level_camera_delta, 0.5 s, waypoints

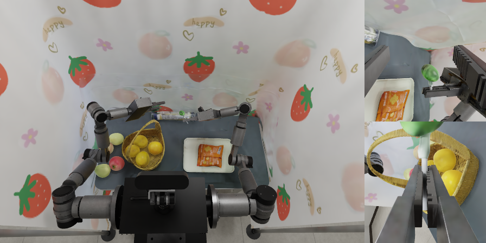R 39 1017 532, -90 44 1, 40 81 44, 3. L -95 949 582, 74 47 48, 53 -85 0, 52. Camera 1296, 2 89 46, 100 -2 0

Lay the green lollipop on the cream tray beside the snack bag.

R555608416498547455497 L500500500500500500501
